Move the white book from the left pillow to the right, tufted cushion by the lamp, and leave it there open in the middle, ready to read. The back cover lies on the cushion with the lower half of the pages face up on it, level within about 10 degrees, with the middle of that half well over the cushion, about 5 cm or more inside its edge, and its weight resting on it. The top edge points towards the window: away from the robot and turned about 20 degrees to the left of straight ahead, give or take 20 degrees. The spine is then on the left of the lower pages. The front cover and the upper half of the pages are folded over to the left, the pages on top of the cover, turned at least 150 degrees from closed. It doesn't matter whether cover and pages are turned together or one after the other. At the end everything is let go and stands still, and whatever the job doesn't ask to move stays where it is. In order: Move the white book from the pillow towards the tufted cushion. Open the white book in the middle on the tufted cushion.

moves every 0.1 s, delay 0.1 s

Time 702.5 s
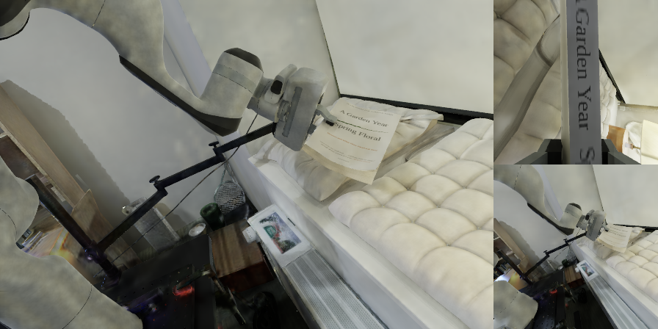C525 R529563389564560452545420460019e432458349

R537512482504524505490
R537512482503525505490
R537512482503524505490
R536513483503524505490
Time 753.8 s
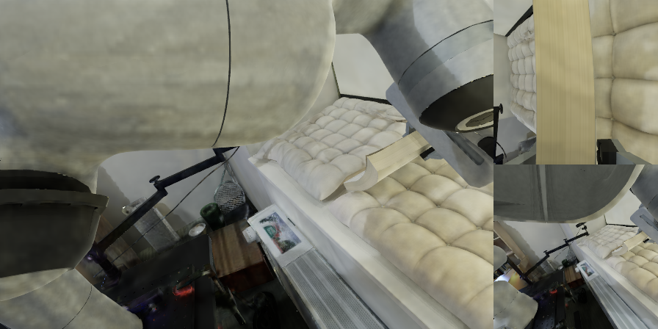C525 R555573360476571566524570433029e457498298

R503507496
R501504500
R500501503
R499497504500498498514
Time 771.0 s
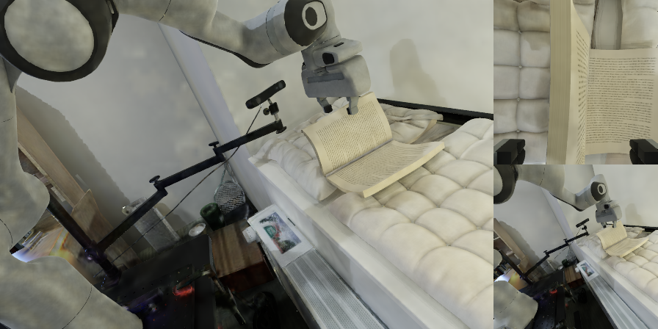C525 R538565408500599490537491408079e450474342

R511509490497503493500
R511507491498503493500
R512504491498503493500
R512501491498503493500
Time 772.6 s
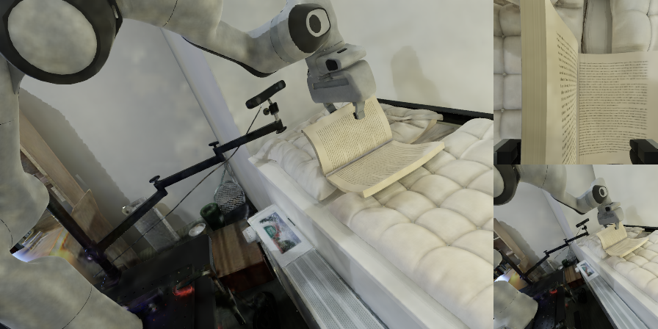C525 R541568406505599488534486407079e450475342

hold
hold
hold
R500500500500500500495
R500500500500500500495
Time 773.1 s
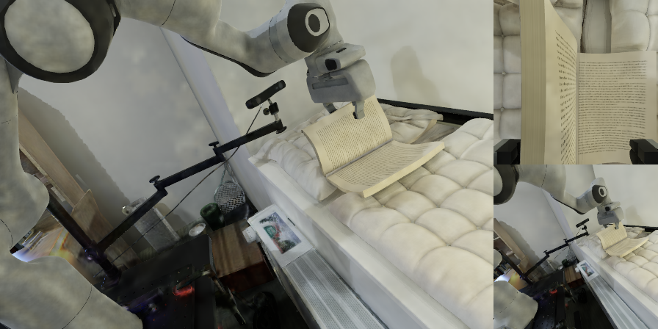C525 R540568406505599487534486407074e450474342

R500500500500500500491
R500500500500500500491
R500500500500500500495
R500500500500500500491
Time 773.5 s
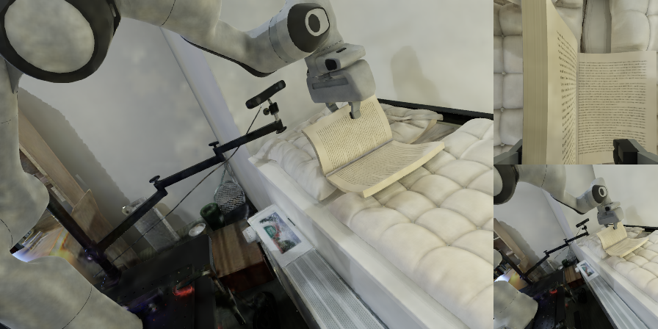C525 R540568406505599487534486407061e450474342

R500500500500500500491
R500500500500500500491
R500500500500500500491
R500500500500500500491
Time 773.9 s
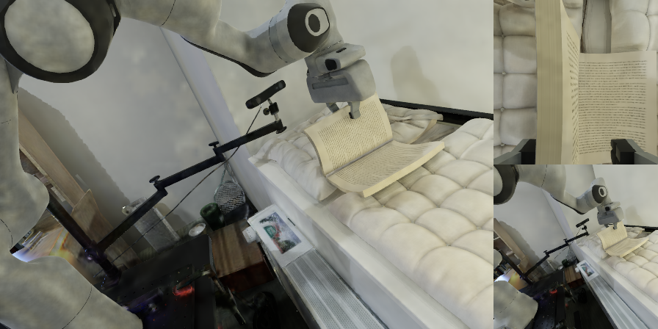C525 R540567406506599487534486407035e450474342

R500500500500500500491
R500500500500500500491
R500500500500500500491
R500500500500500500494
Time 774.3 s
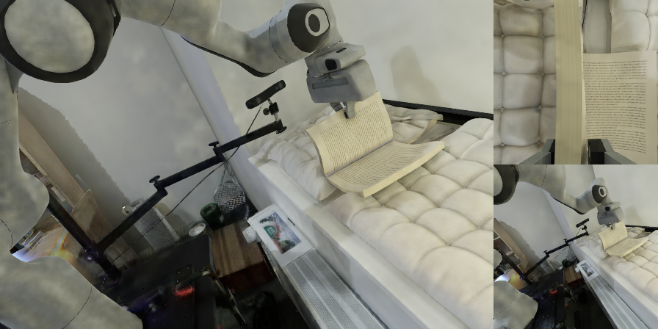C525 R540568406506599487534486407017e450474342

R500500500500500500491
R500500500500500500492
R500500500500500500494
R500500500500500500495
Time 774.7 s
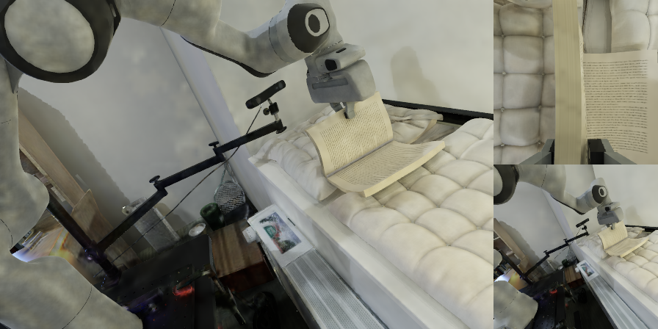C525 R540568406506599487534486407015e450474342

R500499500500500500495
R500499500500500500506
hold
hold
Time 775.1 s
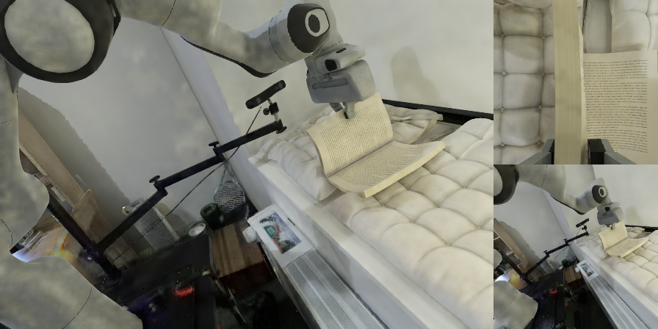C525 R540568406506599487534486407015e450474342

hold
R501492497
R502484494
R505481484498499499500
R507480475496498499500
R508485462492497498500
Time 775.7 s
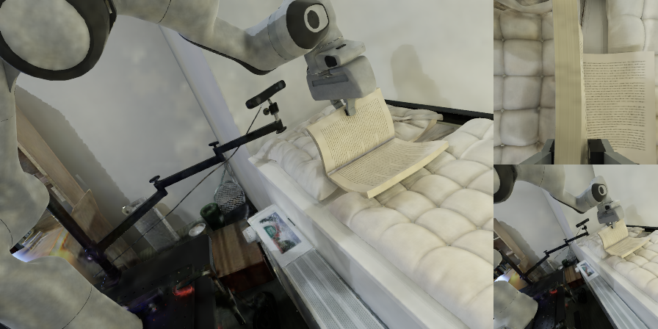C525 R542564404507599487533485407015e449473342

R509492452489494497500
R507497459490494498500
R506500457489493498500
R507500457488493497500
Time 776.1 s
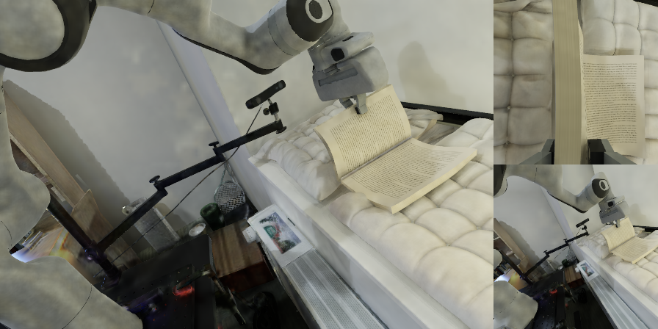C525 R544563394511597479534477409015e448470340

R506499464490493497500
R507498461490493497500
R509498458489492496500
R508498464491492497500
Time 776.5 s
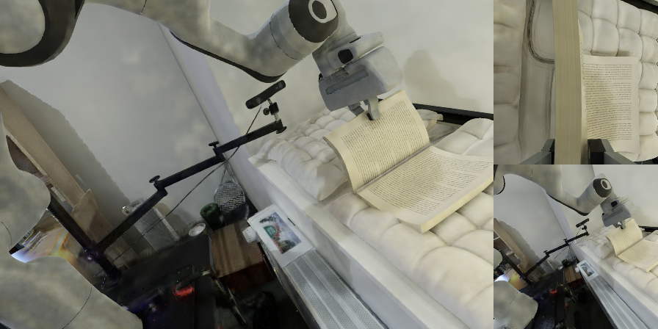C525 R547564381516593468536464414015e447469338

R509499461490492496500
R509500459488492495500
R506503466485492494500
R505506470482493492500
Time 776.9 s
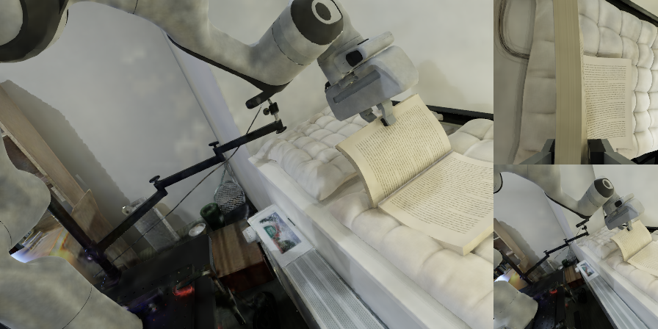C525 R549565371522589459540454421015e446467338

R501507484483496492540
R498507498485498492540
R496509508488499493540
R494512511490500495532
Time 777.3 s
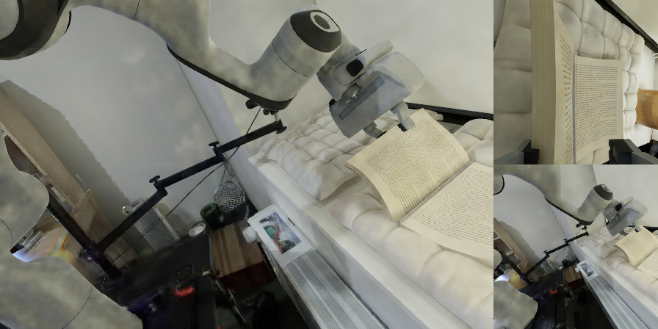C525 R550567366530580448538440430061e445467340

R493519513493500497518
R493525514494501498507
R496523511496501499500
R497524510496501499500
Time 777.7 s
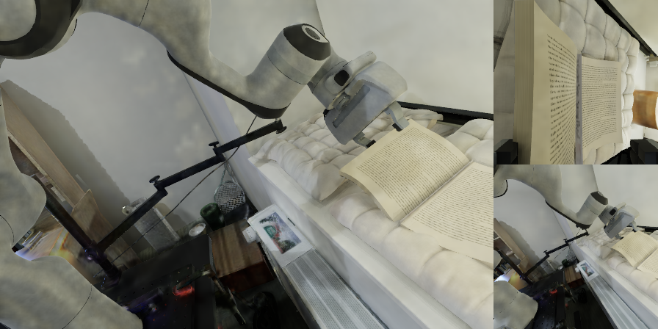C525 R547571370533576444537435433078e446469343

R498522509497501500500
R499520508497501500500
R500517507497501500500
R501515506497501500500
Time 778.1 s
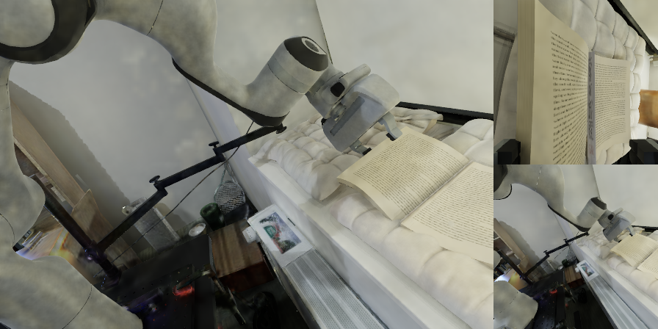C525 R545576372533576444537435434078e447470344

R502514506497501500500
R502514506
R503514506
R503515507
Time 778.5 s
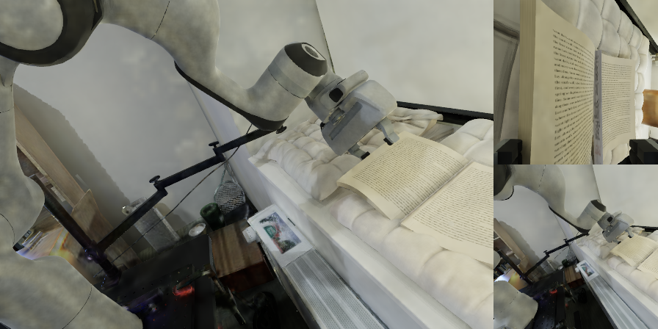C525 R544578373533576444537435434078e447471345

R503514506
R504511505
R505509504
R506507504
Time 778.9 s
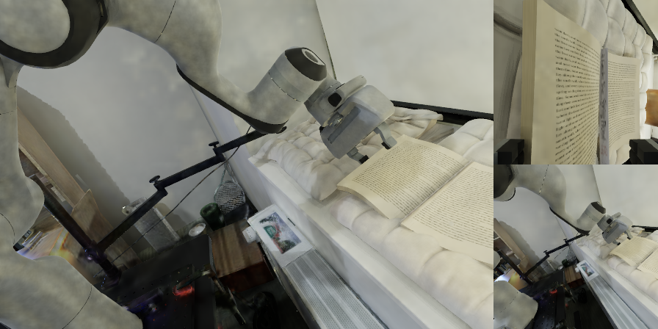C525 R543580374533576444537435434078e448473346

R507506503
R507506503
R506505502
R504503501
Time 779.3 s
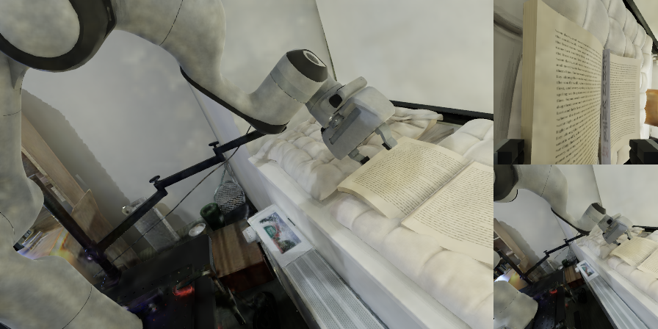C525 R544582375533575442537433435078e449474347

R502500500
hold
R500498500
R499498500
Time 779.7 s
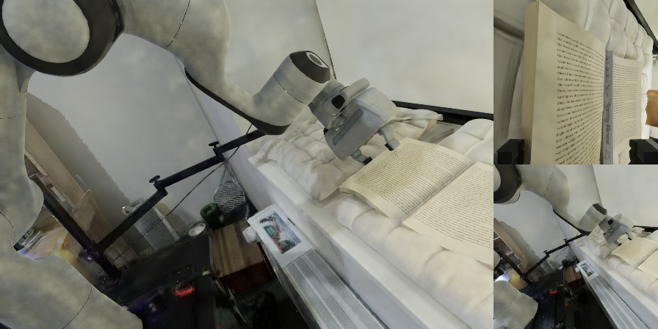C525 R545582375533574442536433435078e450475347

R498498500
R498499500
R498499500
R498499500
R498499500
R498499500
R498499500
R498499500
R498499500
R498499500
R498499500
R498499500
R498499500
R498499500
R496501504
R493503509
R491504513
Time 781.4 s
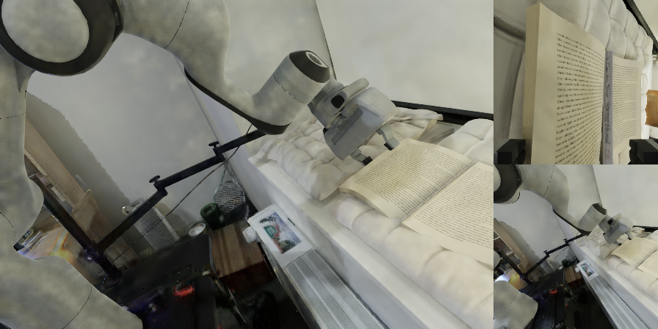C525 R545582376533574442537433435078e450475348

R490504516
R490496515503501501500
R491488513506502502500
R490473504510502505500
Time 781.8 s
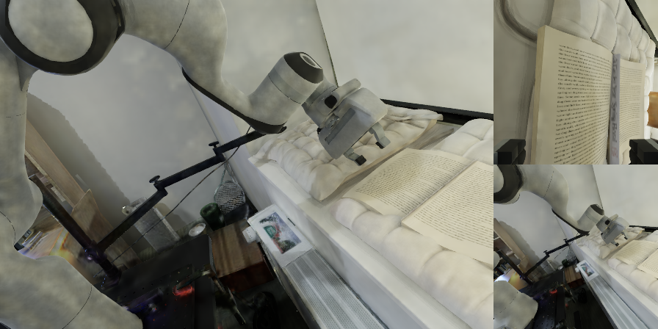C525 R542582381534575443538434435078e448474348

R487460497514503508500
R485448487518501511500
R483441481521500512500
R481438476523499512500
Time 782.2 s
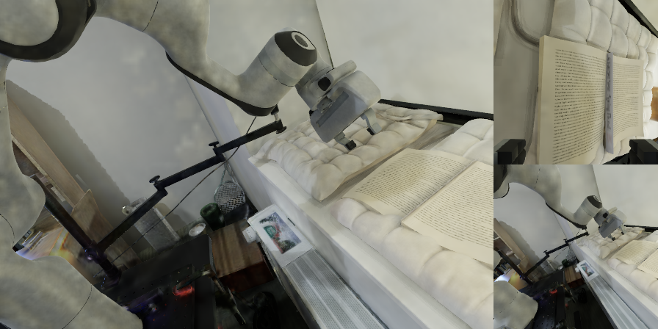C525 R539568380526584452540446426078e443466343

R479438475523498512500
R483458483517498509500
R489477490511498505500
R493495499506498502500
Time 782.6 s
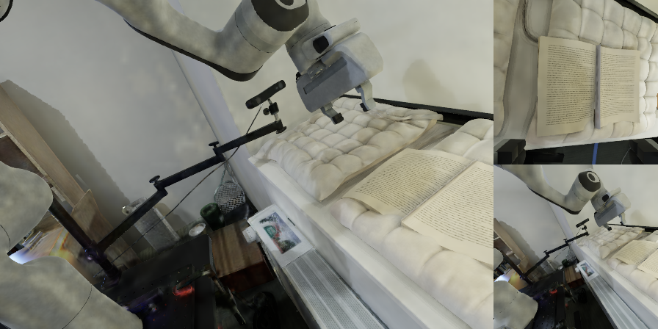C525 R535553374518592465543461419078e434456335

R496505504505498502500
R499506504505498502500
R502504503505499501500
R504501501504499501500
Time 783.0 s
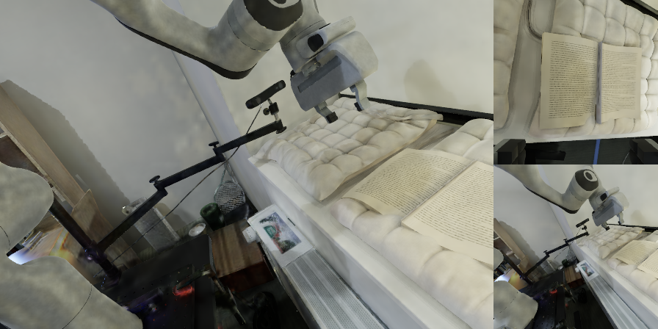C525 R533553374517593468545464418078e432454334

R504500500503499500500
R503500501
R501501502
R500501502
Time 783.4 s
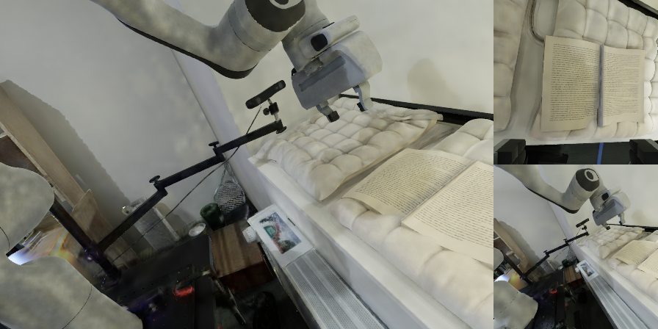C525 R534553374517594471545466418078e432454334

hold
hold
hold
hold
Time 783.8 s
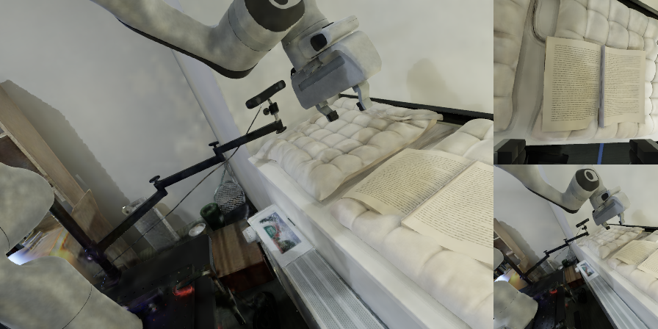C525 R534553374517594471546466418078e432454334

hold
hold
hold
hold
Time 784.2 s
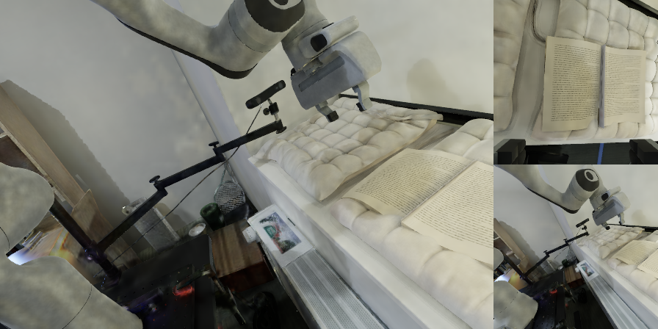C525 R534553374517594471546466418078e432454334

hold
hold
hold
hold
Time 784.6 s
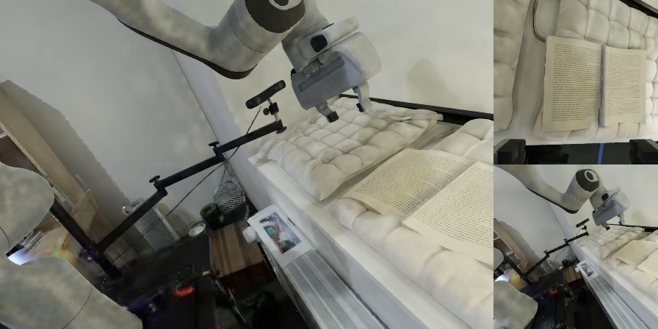C525 R534553374517594471546466418078e432455334

hold
hold
hold
hold
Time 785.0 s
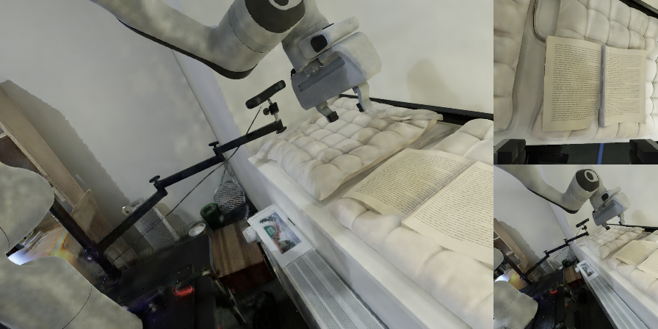C525 R534553374517594471546466418078e432455334

done
